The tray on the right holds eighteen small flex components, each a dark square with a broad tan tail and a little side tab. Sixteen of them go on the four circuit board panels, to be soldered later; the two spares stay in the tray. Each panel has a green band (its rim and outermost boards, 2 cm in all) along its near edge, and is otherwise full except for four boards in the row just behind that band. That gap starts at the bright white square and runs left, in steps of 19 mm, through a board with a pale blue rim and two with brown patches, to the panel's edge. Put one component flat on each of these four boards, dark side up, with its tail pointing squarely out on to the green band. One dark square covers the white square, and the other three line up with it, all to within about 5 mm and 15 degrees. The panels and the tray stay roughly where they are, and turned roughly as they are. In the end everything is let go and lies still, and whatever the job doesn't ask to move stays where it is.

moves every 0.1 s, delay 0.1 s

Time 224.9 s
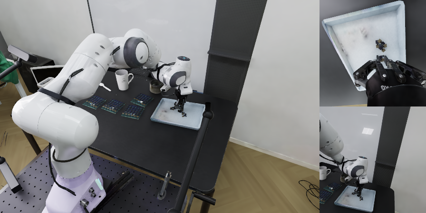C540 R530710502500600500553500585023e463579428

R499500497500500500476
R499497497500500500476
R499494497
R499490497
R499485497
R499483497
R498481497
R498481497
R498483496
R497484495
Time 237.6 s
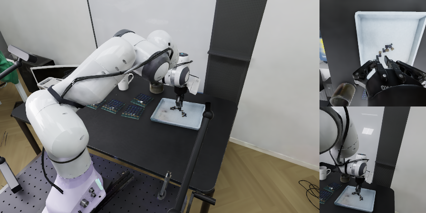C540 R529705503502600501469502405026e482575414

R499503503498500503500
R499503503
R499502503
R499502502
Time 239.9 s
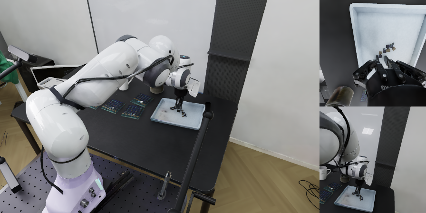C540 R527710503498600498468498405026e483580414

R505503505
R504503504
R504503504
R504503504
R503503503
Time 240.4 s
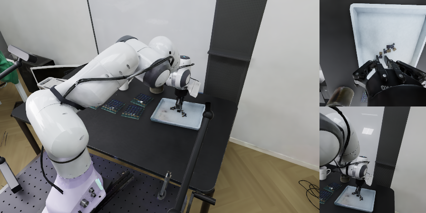C540 R528710503498600499468498405026e483581414

R503502503
R502502502
R502502502
R502502501
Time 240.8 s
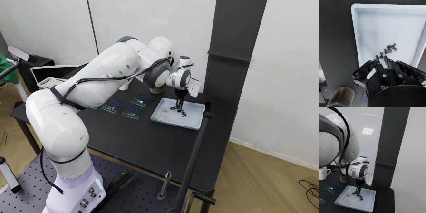C540 R528710504498600499468499405026e483581415

R501502501
R501502500
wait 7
R501501500501500499473
R501501500501500499473
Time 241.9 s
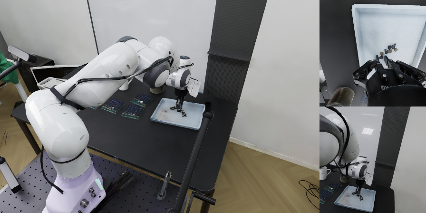C540 R528710504499600499469499405025e482582415

R501501499500500499476
R500501496499500500483
R500501496499500500483
R500501496499500500483
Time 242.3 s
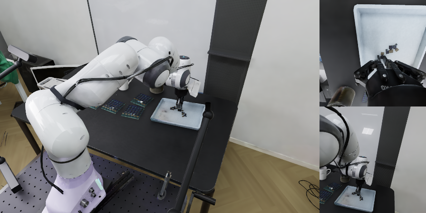C540 R529710505500600500469500405017e482581415

R500501496
R500501496
R500501497
R500501496
R500501497
R500501497
R500501497
R500501497
R500501497
R500501497
R500501497
R500498497
R500495497
R500487497
R499480497
R492473498499503500490
R484466499499505500490
R461466501499512500490
R441468503499517501490
R419474505499524501490
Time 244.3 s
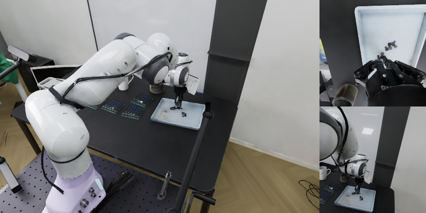C540 R525706506501600501463501407017e480577416

R406479505499528501490
R400482504499531501490
R401483502499532501490
R403483501499533500490
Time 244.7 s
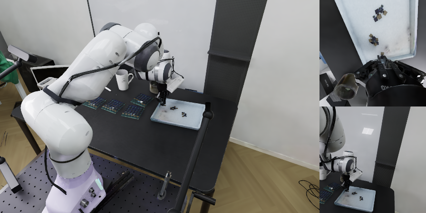C540 R499704512500600500441500419017e471570420

R405483501499534500490
R406483502500534500490
R406483503500534500490
R407484504500534500490
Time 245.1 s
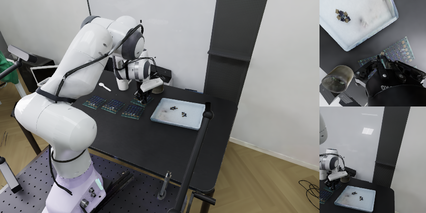C540 R469704516500600500419500442017e457564426

R407485504500534500490
R407485505500534500490
R408486506500533501490
R408487507499533501490
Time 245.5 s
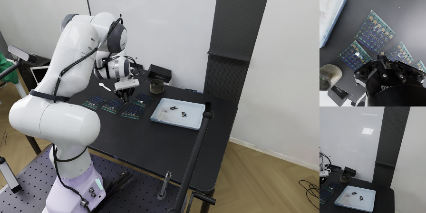C540 R440703520501600500404501471017e442562430

R408487508499534501490
R409490511499534501490
R408494511499534500490
R412502511498532500490
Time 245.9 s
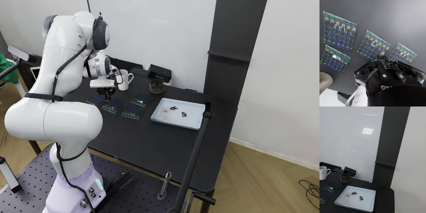C540 R412702524500600502400500503017e426563432

R415509511497530501490
R432513509497525501490
R448516508497521501490
R470513506496514501490
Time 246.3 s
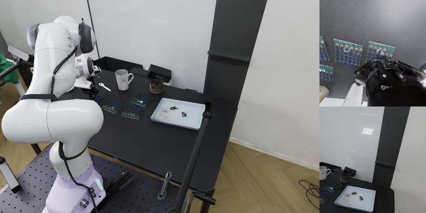C540 R387704527501600503404500529017e413569433

R484510504496510501490
R493505502496507501490
R495501500496505501490
R495499498496504501490
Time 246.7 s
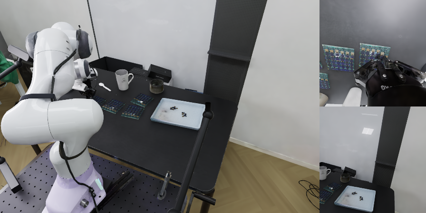C540 R383708529501600503407500536017e409575435

R493498497496503501490
R493497496496503501490
R493496495496503501490
R493496494496503501490
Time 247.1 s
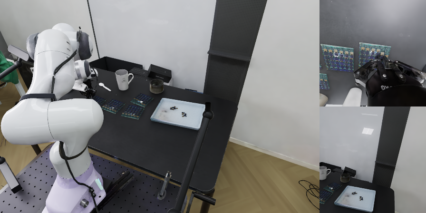C540 R383709530501600503407500536017e409576435

R493495494496503501490
R494495494496503501490
R494495495497502501490
R496496497
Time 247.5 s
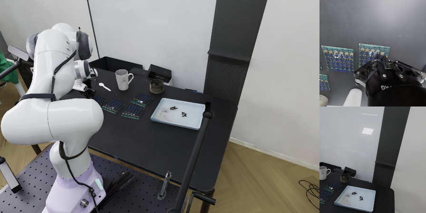C540 R382709529501600501407500538017e409576435

R498498498
R500498498
hold
hold
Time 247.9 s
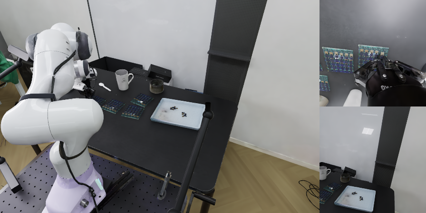C540 R382708529501600500408501539017e409576435

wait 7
R500501499e502500500
R500505498e501503501
R501508498e500505501
R501507499e500505501
R500506500
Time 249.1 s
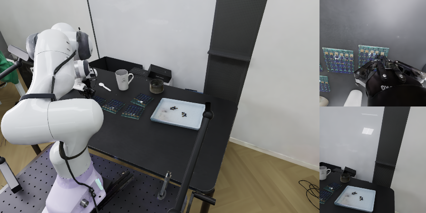C540 R382709528500600500408500539017e409576435

R500506501
R500505502
R500505502
R500505502
R500505502
R499504503
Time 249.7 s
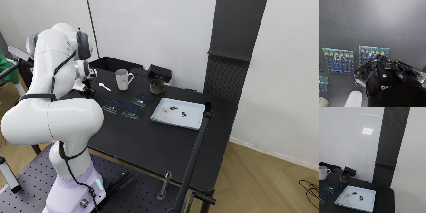C540 R382709528500600499408501539017e409576435

R499503503
R499501504
R499500505
R499500505
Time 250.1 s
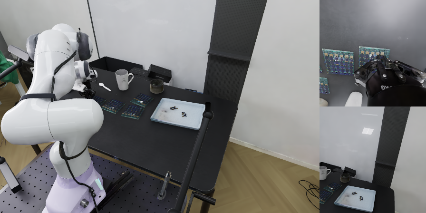C540 R382710527500600499408501539017e409577435

R499500503
R500501502
hold
hold
